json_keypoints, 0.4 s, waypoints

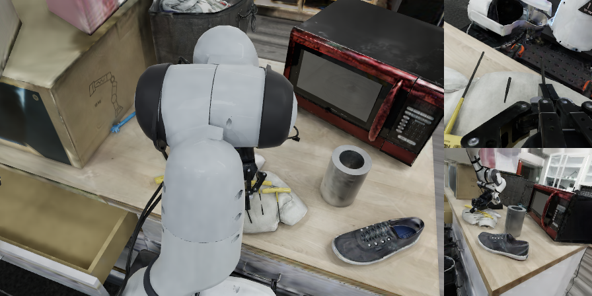R 330 11 62, -75 -37 -54, -51 85 13, 3. Camera -151 -93 854, 62 22 -76, 33 -94 -1
{"arm": {"points": [420.2, 55.3, 127.4, 335.8, 0.7, 60.8, 323.8, 20.7, 63.9]}}

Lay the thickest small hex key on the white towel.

{"arm": {"points": [424.3, 49.1, 128.9, 339.5, -6.1, 63.6, 329.2, 11.0, 65.6]}}
